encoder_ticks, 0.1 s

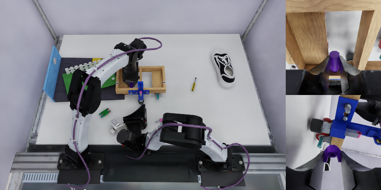R joints 80 128 56 41 76 -67, 234 35 62, 99 3 -12, 11 14 98, 31. L joints -31 122 105 -62 -6 -31, 366 92 82, 21 1 -98, 1 -100 0, 18. Camera -181 12 955, 48 2 -88, 1 -100 -2
2959,3503,2682,2509,2918,1284,31,1692,3440,3241,1348,1980,1691,18

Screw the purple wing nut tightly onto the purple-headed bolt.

2961,3610,2789,2791,2944,1088,20,1692,3440,3241,1348,1980,1691,3
